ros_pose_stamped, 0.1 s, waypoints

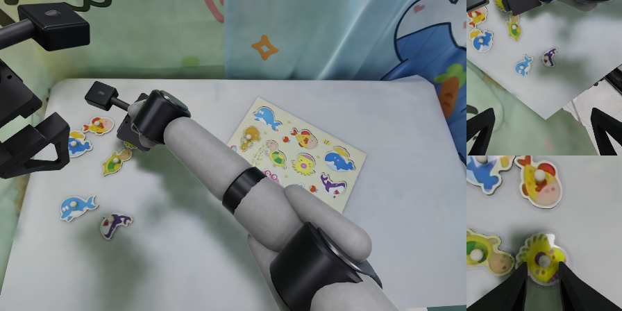R 542 124 38, 20 48 -85, 92 -39 0, 28. L 398 148 316, -2 -3 -100, -69 -72 3, 89. Camera 251 -48 607, 37 -7 -93, -5 -100 6
right_pose: {position: {x: 0.5424, y: 0.1237, z: 0.0384}, orientation: {x: -0.802, y: -0.533, z: -0.225, w: 0.149}}
right_gripper: {position: 0.0280}
left_pose: {position: {x: 0.3976, y: 0.1479, z: 0.3158}, orientation: {x: 0.927, y: -0.374, z: -0.002, w: 0.016}}
left_gripper: {position: 0.0892}

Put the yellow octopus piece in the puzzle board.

right_pose: {position: {x: 0.5421, y: 0.1264, z: 0.0375}, orientation: {x: -0.802, y: -0.534, z: -0.224, w: 0.149}}
right_gripper: {position: 0.0284}
